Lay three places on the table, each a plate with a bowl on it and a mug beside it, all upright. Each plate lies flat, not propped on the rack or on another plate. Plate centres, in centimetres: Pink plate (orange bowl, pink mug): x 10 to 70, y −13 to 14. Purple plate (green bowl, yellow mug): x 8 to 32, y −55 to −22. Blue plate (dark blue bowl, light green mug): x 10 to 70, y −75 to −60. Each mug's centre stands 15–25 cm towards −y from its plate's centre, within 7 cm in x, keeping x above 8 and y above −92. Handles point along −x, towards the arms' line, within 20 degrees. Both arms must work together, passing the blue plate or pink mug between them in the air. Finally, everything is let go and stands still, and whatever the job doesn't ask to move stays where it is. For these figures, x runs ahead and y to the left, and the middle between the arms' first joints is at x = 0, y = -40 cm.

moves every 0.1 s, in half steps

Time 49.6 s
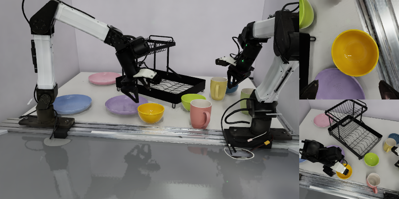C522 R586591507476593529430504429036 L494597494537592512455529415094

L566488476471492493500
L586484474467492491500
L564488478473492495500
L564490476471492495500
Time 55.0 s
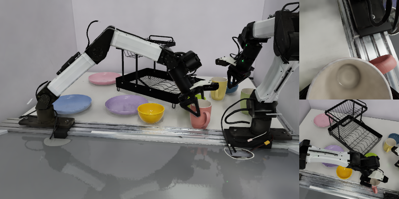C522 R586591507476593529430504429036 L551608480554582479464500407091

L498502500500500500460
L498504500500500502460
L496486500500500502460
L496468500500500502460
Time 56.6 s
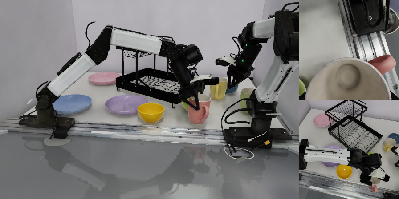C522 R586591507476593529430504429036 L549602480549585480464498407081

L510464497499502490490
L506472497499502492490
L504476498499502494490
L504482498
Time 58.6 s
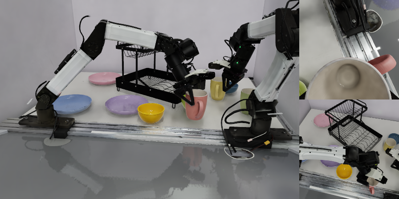C522 R579594505475595520440501420036 L544595476549582471450500413081

R465502513501480492500 L423482471497542506490
R465502513503480492500 L415486476497544506490
R465502515503482494500 L414500480497540510490
R461506514503480492500 L403496491497538510490
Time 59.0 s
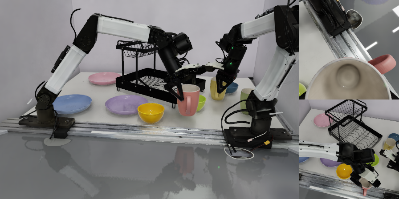C522 R574595505477596515450501413036 L536589472545581463434502425081

R461504514505480491500 L402490503495536509490
R461504514505480491500 L398492510495534511490
R457504514505480491500 L395492520495530511490
R459504514507482491500 L394494522493528511490
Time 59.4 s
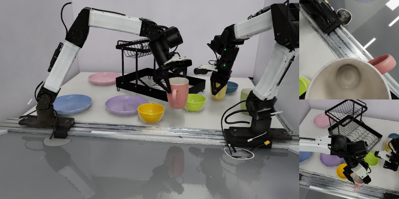C522 R568597505479597512459502409036 L527583475543581459426506433081

R457504514507480491500 L388500525491528513490
R469502513508488495500 L409508515489522515490
R469502515508488495500 L414512520490516517490
R465504513507486493500 L412518526488514517490
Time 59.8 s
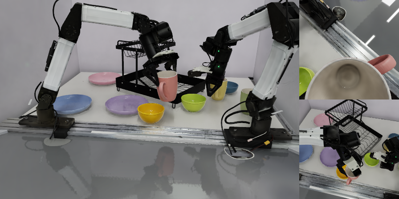C522 R562599505482598511470505405036 L516579482541580457420509441081

R453508511507482491500 L401520536486512519490
R463506512507486493500 L414520526486508519490
R467506513508488495500 L416520530486504517490
R467506513510490495500 L416520528486504517490
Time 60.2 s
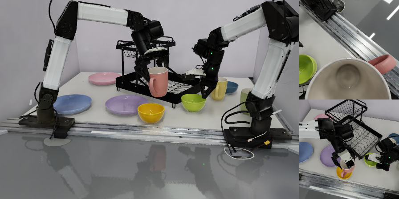C522 R557601505484598510479506402036 L508578491541581458419510442081

R459508512510486495500 L407524537482502520490
R465506509508488495500 L420524526482502520490
R475504514508494497500 L420524530482500520490
R481502516508498499500 L418526526480500518490
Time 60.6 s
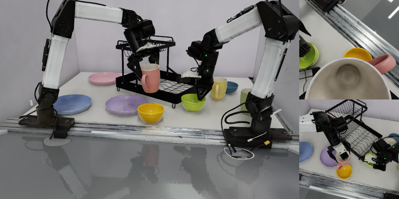C522 R553602504486599509486507401036 L501577500542581459421511440081

R481506514508496499500 L411524531480498518490
R483504512506498499500 L422524520478498518490
R485508511506498499500 L422522522480496518490
R489510511 L422524520477496516490
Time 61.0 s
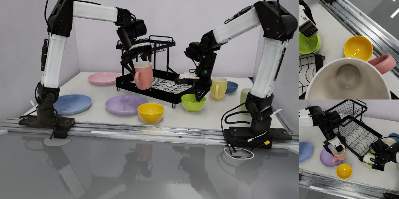C522 R551604505486598511488509401036 L493577510544582462423512438081

R487514511 L412526526475494516490
R491512509 L421524516475494516490
R495512507 L421524516475494516490
R498508504 L421526510473494517490
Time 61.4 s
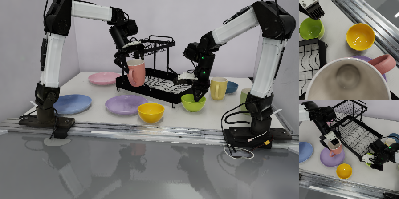C522 R549604506485598512488510401036 L485577520546582465426513434081

R500508502 L411526515473492517490
R502508502 L422526505471492517490
R502508500 L420528506471490515490
R502508500 L420528502469492515490
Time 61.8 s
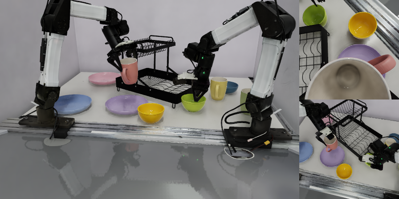C522 R549604507485598513488511401036 L477578528547582469430513430081

R502508498 L410532509467488515490
R504506498 L423530497467490513490
R504504498 L424534499467490513490
L425540495465490513490
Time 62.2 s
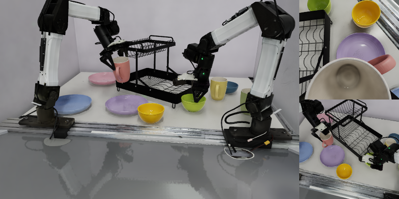C522 R549605506486598513488511401036 L468579537550583473435514425081

L418542502463488514490
L429544495461488514490
L434552498461490512490
L440560504459492512490
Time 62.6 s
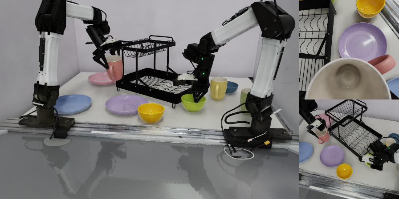C522 R549605506486598513488511401036 L459579544552583477441515421081

L437568514459490510490
L438572528461488510490
L447570535464490505490
L464562524468494505490
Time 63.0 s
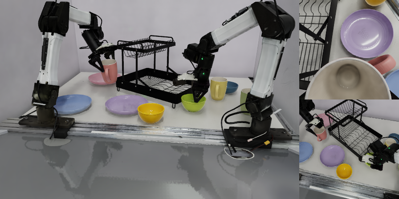C522 R549605506486598513488511401036 L450586555552582478446512417081

L473572517468496505490
L478578506468498503490
L482572500470498503490
L483574490470498503490
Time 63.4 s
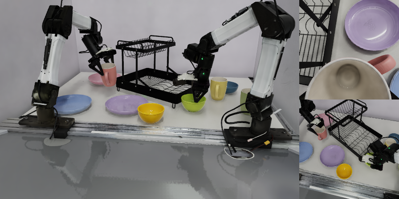C522 R549605506486598513488511401036 L448593561552582478447512416081

L486572479470498503490
L489570473470498503490
L489574465466498505490
L488576457462498506490
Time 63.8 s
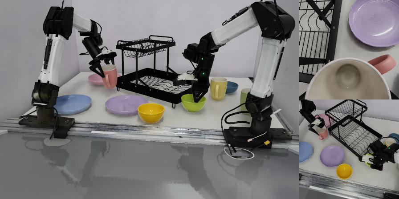C522 R549605506486598513488511401036 L449595564553583481447516417081

L485574453462498506490
L485572451462498506490
L485564449462498506490
L485564449462498506490
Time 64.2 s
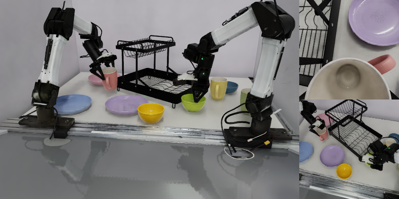C522 R549605506486598513488511401036 L449599565553583481447516417081

L485566449462498506490
L485564447460498506490
L485560447460498506490
L485554447460498506490
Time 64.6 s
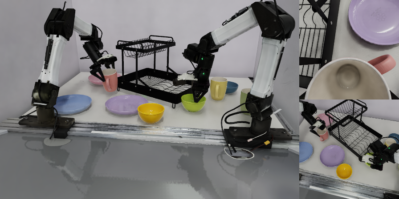C522 R549605506486598513488511401036 L449601565553583481447516417081

L485550447462498506490
L485550445460498506490
L485550445460498506490
L485546447462498506490
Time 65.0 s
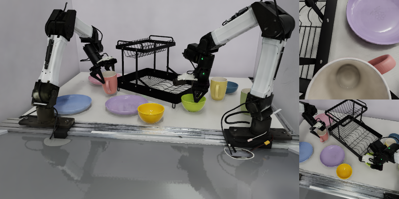C522 R549605506486598513488511401036 L448604564553582479447513416081

L487528453468498505490
L492506463478498502490
L495498470484500504490
L498498476488500503490
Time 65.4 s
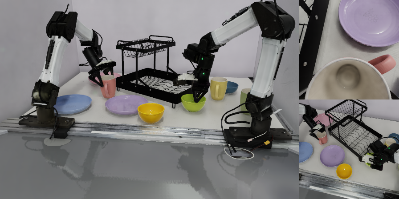C522 R549605506486598513488511401036 L447607560552580471447503415081

L498498484492500501490
L501498492
hold
hold
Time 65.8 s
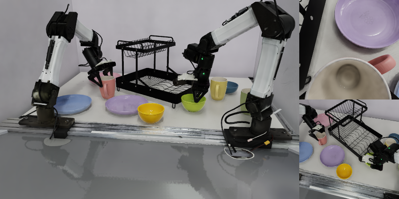C522 R549605506486598513488511401036 L446607558551580468448500415081

hold
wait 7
R496520502 L500498502500500500515
R494538505 L500498502500500500515
R491550507 L500498502500500500514
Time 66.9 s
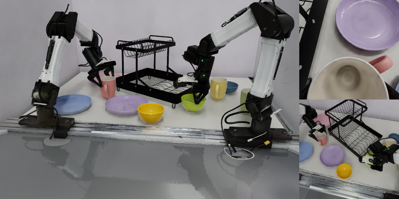C522 R550607506487598512488510401036 L447607558553578468448500415093

R487552513 L496502504
R482538518507500505500 L487482509505502506500
R480526520507500505500 L479462514505502506500
R482514520507500505500 L473436517505502506500
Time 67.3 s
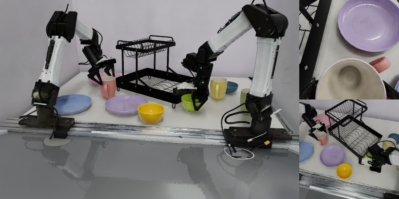C522 R550615506489599510488509401036 L448603559554578468448501415094

R483506516507500505500 L465422515503502506500
R487500513507500505500 L461426510501500508500
R489500511504500504500 L458438506499500510500
R491500509 L458454500497500512500
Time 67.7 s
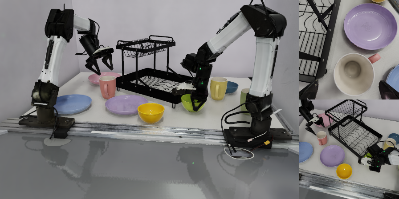C522 R549616507488599511488510401036 L445591562555578471449504414094

R491500509504500504491 L443482497498494518500
R493500507504500504491 L430506499498490524500
R494500505502500502467 L411530494493480533500
R498500502500500500472 L399538494488472539500
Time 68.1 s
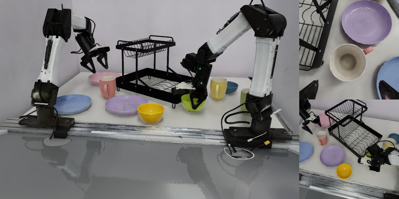C522 R548616508486598513488511401013 L439590563553580470452499412094

R498500500500500500487 L397538492482468542460
R504502496 L397536494482466544460
R504486496 L399540490480464544460
R504468496 L398546482474464547477
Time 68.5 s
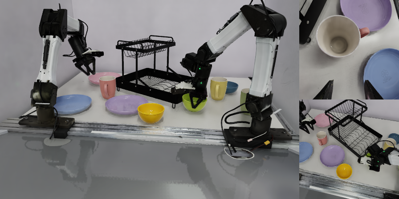C522 R548615508486598514488512401004 L427595562545584470468484407049

R504440496 L398548482474464547484
R500412498 L396548482472464547495
R495416507 L399554473470466545500
R493434507505500506497 L409556471470468543500
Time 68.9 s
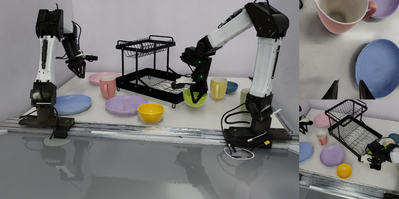C522 R548609508488599512488510401004 L415599561537587469488471405033

R498462500 L421554467470474539500
R500476500 L435550470475480533500
R496474504 L443544473479484528500
R493474507505500506497 L449542473480486526500
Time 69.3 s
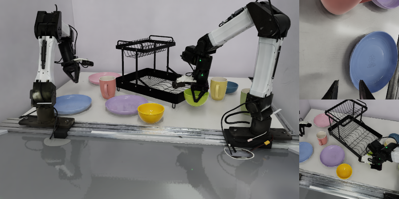C522 R549608507489599511488509401004 L407604557532587463502460408033

R491476509507500505497 L454538480484490524500
R493480509505500506497 L462538482486492521500
R494486505 L468540483490496519500
R498494502 L472540481492496517500
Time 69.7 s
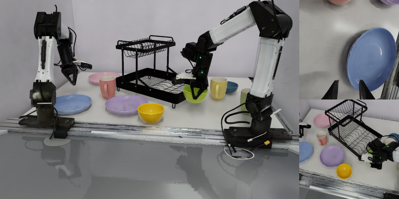C522 R548604508487598513488511401004 L405606556529587460508456411033

L472542483493498515500
L473536489495498515500
L473528495497498514500
L474524497497498514500
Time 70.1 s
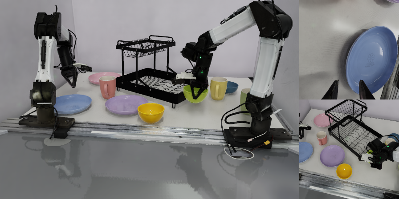C522 R548604508487598513488511401004 L405609554529586459510454412033

L475522494497500512500
L475522494497500512500
L475520492497500512500
L477518494497500510500
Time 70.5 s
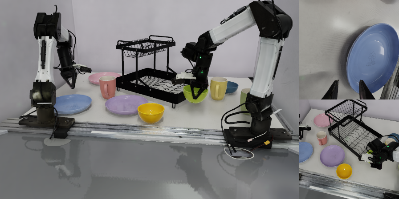C522 R548604508487598513488511401004 L403610553527587458511454412033

L484512498497500508500
L492508499
L498504500
hold
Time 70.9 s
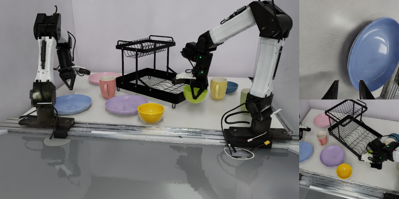C522 R548604508487598513488511401004 L401612553524587457513454412033

hold
L504498500
L504498502
L504498500
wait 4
R500478498 L507516493
R502454496502502498497 L513534485
R490426497502498498497 L516546478
R478408502504494500497 L516548480
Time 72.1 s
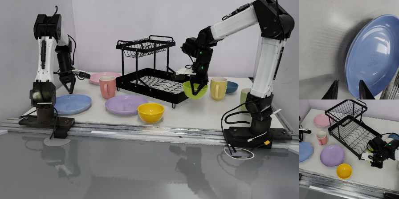C522 R547597508485598514489512401004 L402616549524586455513451414033

R484434500502494498497 L516530494508500499500
R476454498499490494497 L512522503510500499500
R468468499495484490497 L511516505510500499500
R440474508495476492497 L511508505508500497500
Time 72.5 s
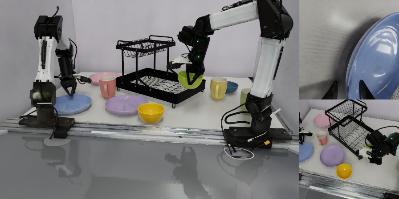C522 R540587509482597515494514401004 L403621548523586455513452413033

R423490515495472492497 L510502503508500497500
R421508514493470491497 L509498505506500497500
R419514510493466489497 L508496503506500497500
R415514510493466493497 L508496503
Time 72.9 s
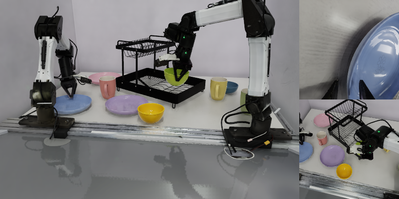C522 R527586513482598512508514401004 L403622548523587456513452413033

R416512508495466492497 L508496503
R416516504495466494497 L506496503506500497492
R416518502495466492497 L506496503504500500492
R426520501495468492497 L503494506504500500494
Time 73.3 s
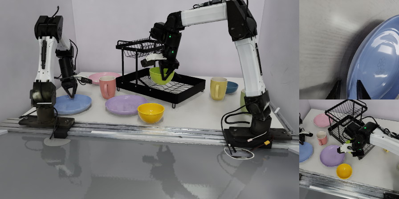C522 R513586515481598510523514404004 L404622548524587456512453413026

R426526499495468492497 L500492504504498500473
R425532497495468492497 L498492504504498500474
R435532496495472494497 L498492502502498500488
R431540495495470494497 L496498504502500500494
